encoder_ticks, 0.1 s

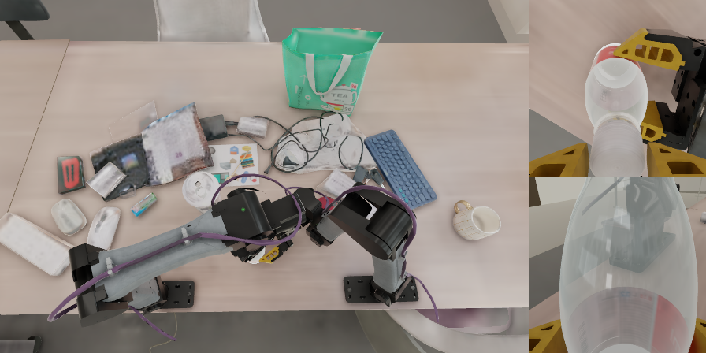R joints 46 119 31 75 -77 -12, 109 36 78, -55 83 -5, 84 55 0, 58. L joints -68 94 91 -87 -1 -108, 109 42 185, 2 1 -100, 65 -76 1, 27. Camera 4 21 850, 37 -2 -93, -3 -100 1
2572,3397,2399,2902,1172,1910,58,1274,3120,3087,1059,2036,816,27

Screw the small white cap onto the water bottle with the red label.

2572,3397,2399,2902,1172,1911,48,1278,3140,3064,1067,2042,1121,17
